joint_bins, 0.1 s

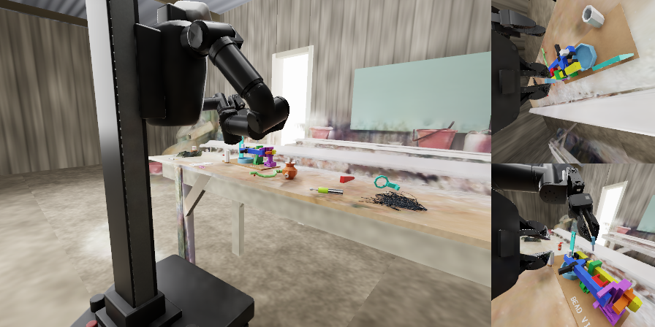R joints -15 -40 66 -127 -103 -27 -29, 404 50 150, 71 59 -38, -17 -38 -91, 30. L joints 123 158 134 -65 176 3 80, 542 2 172, -7 -67 -74, 87 -40 28, 12. Camera -577 -840 258, 76 62 -18, 63 -77 0

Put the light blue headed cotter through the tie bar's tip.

128 128 128 128 128 128 128 82 128 130 130 127 131 113 129 0
